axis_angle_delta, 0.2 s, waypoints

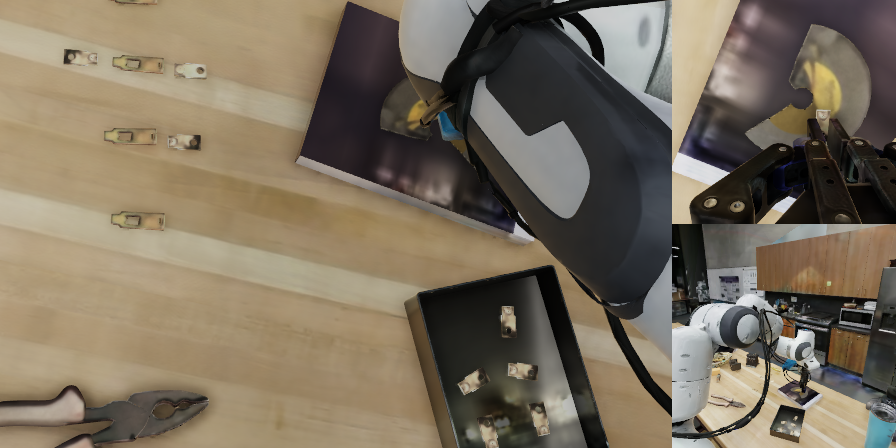R 595 -108 35, 1 -1 -100, 99 13 1, 11. Camera 297 206 695, 27 -27 -92, -7 -96 26

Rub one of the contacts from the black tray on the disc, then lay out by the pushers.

position: 1.0 3.5 -0.1; rotation: 0.06 0.08 -0.99 10.8; gripper: 0.0
